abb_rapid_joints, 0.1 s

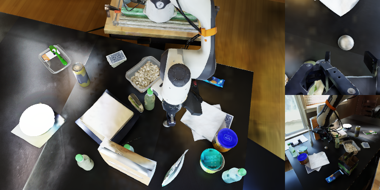R joints 16 34 -9 -112 9 144 85, 608 81 99, -2 1 -100, 99 12 -2, 62. Camera 970 6 1001, -44 -5 -89, -10 99 0
MoveAbsJ [16.2,34.0,-9.0,-111.6,9.3,143.6,84.8], vmax, fine, tool0;
g_MoveTo 62.3;

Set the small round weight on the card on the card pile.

MoveAbsJ [16.7,36.7,-9.2,-109.6,9.5,145.3,86.6], vmax, fine, tool0;
g_MoveTo 61.9;
